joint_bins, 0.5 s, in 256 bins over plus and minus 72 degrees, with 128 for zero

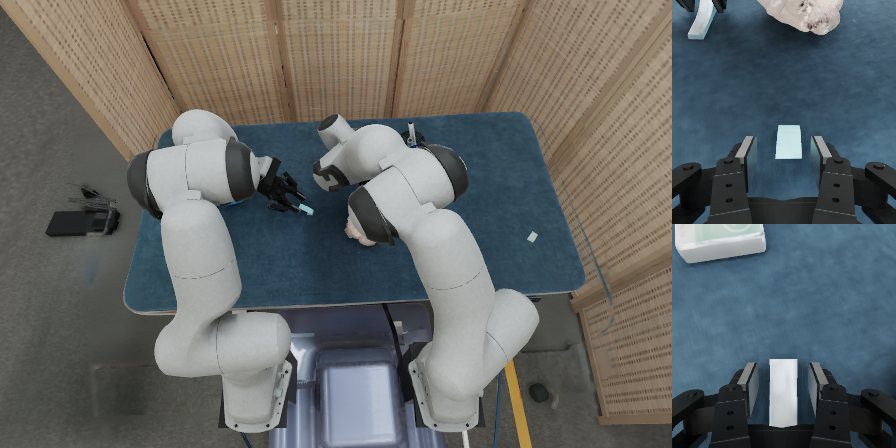R joints 40 41 -18 -103 -12 122 95, 544 -102 27, -16 -48 -86, -95 32 0, 36. L joints 5 34 2 -117 -52 114 107, 501 160 42, -21 -74 -64, -96 27 0, 38. Camera -148 20 1126, 46 1 -89, 0 -100 -2

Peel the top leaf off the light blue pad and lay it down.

129 116 127 129 126 115 126 106 130 116 130 128 134 119 121 114
